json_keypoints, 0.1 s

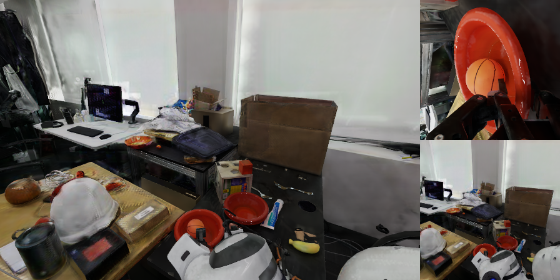R 659 269 39, 67 -48 -57, -46 33 -82, 28. Camera 325 528 564, 70 -62 -36, -66 -75 1
{"arm": {"points": [578.5, 325.9, 107.4, 669.8, 260.6, 58.6, 647.5, 276.6, 19.2]}}

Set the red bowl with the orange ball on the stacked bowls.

{"arm": {"points": [574.8, 327.8, 105.0, 664.6, 262.3, 53.8, 641.6, 279.0, 14.8]}}
